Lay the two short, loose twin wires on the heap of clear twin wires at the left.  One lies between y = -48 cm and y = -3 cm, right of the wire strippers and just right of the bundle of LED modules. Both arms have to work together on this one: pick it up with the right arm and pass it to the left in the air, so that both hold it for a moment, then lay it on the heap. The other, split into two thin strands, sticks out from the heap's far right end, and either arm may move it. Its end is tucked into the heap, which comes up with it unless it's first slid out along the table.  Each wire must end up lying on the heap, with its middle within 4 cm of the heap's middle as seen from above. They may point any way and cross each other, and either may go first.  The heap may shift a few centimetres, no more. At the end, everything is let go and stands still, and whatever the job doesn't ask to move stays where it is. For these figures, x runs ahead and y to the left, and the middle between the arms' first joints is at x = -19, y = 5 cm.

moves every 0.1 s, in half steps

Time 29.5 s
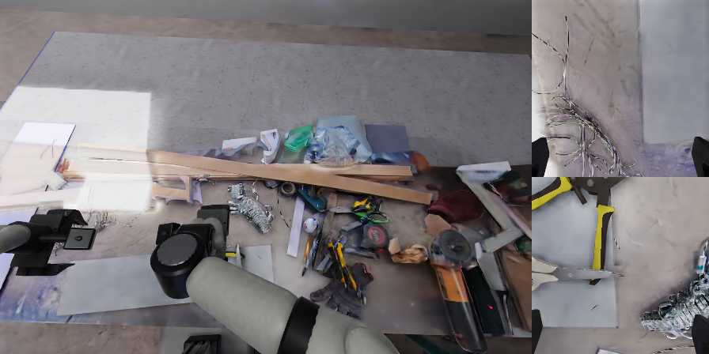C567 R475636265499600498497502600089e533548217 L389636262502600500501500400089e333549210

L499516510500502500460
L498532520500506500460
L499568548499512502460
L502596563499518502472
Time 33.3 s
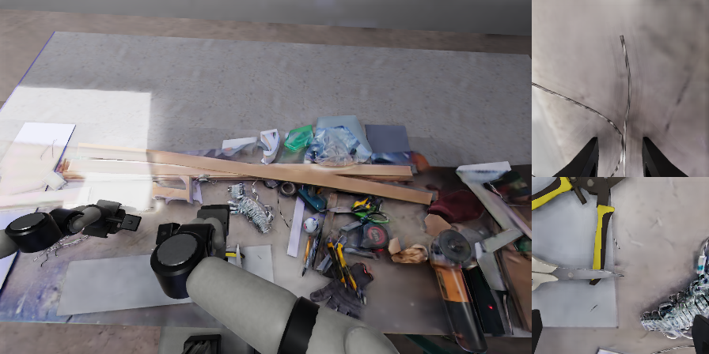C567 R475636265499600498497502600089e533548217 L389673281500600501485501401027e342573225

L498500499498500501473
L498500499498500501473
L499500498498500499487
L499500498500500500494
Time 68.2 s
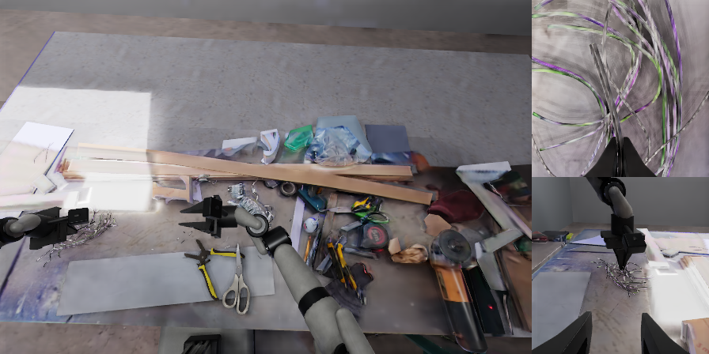C567 R449633278400500496496501600029e532589212 L356669274500600500534500406003e334560215

hold
hold
L500500500500500500521
L500498500500500500521
L500498500500500500517
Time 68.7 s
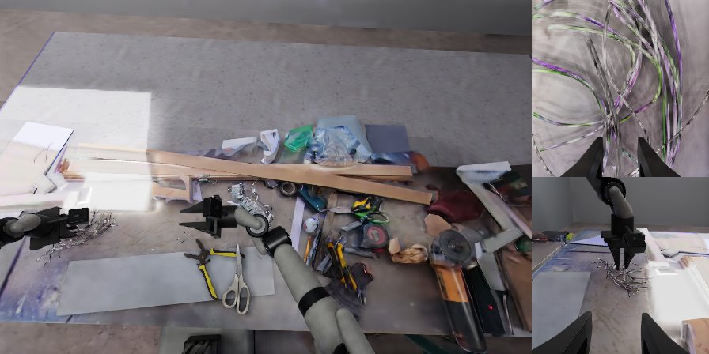C567 R449633278400500496496501600029e532589212 L356669274500600500534500406022e334560215

hold
L500486500
L500472500
L501438498
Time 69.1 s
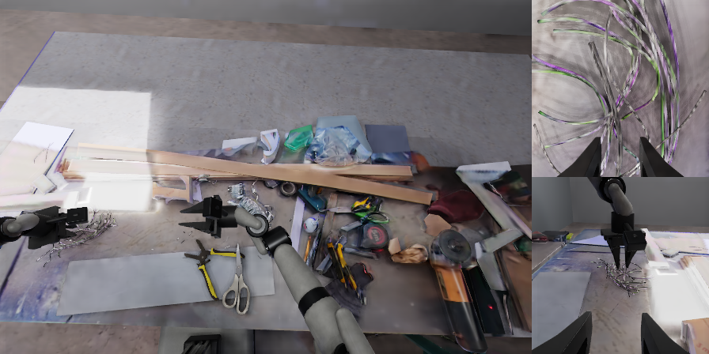C567 R449633278400500496496501600029e532589212 L357666274501600501533500405023e334558214

L498410499
L494406498
L493414494
L495442488
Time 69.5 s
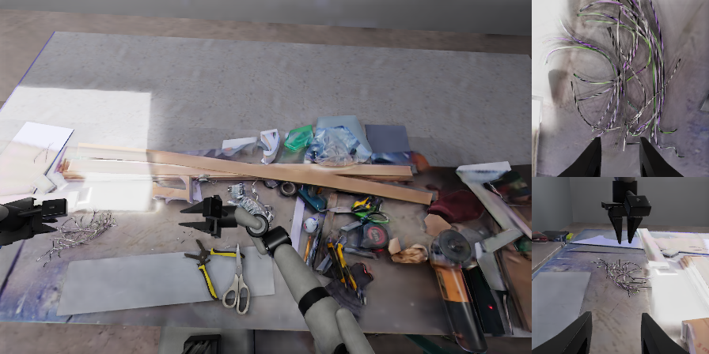C567 R449633278400500496496501600029e532589212 L356649276501600502532502405023e333548209

L496462491
L499486489
L501496488
L501500488
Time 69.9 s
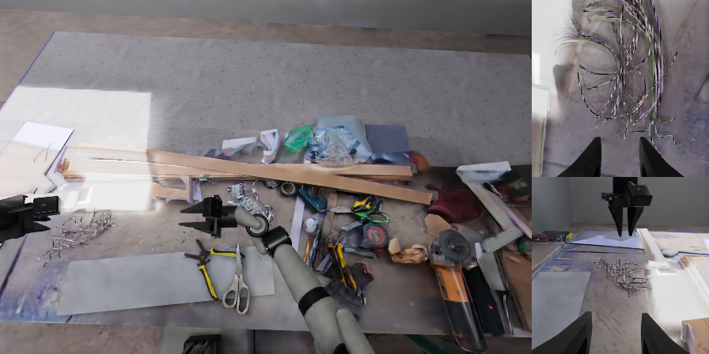C567 R449633278400500496496501600029e532589212 L356646276500600502532502405023e333545208

L501500488
L501500488
L501500490
L502500494
hold
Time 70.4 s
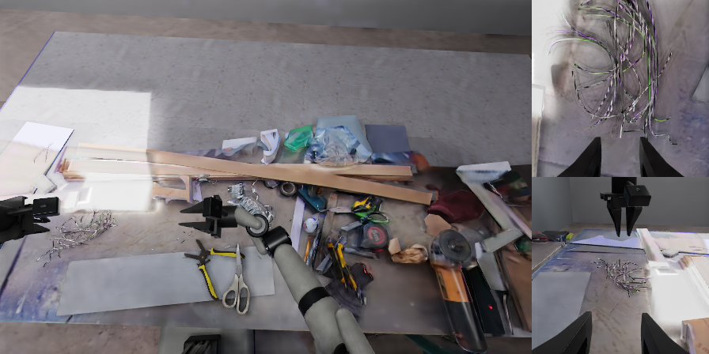C567 R449633278400500496496501600029e532589212 L356646275500600501533501406023e333545208

hold
hold
hold
hold
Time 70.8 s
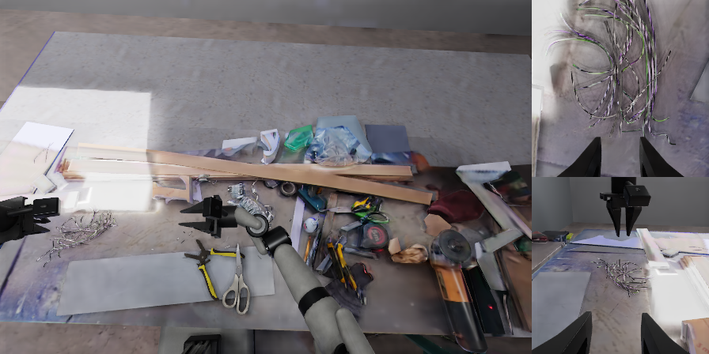C567 R449633278400500496496501600029e532589212 L356646274500600501533500406023e333545208

hold
hold
hold
hold
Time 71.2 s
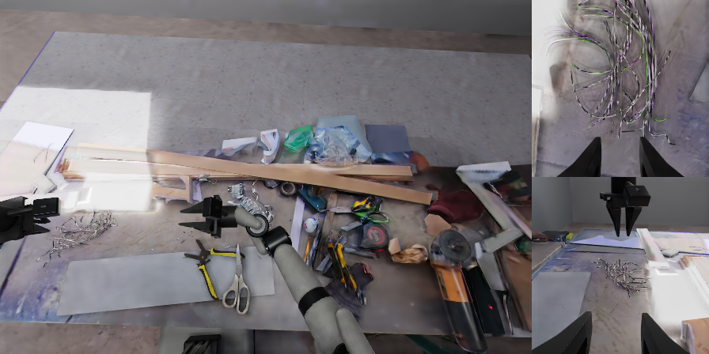C567 R449633278400500496496501600029e532589212 L356646274500600500533500406023e333545208

hold
hold
hold
hold
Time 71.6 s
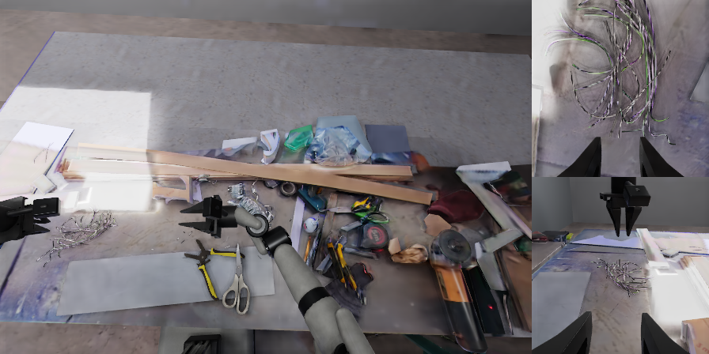C567 R449633278400500496496501600029e532589212 L356646274500600500533500406023e333545208

done
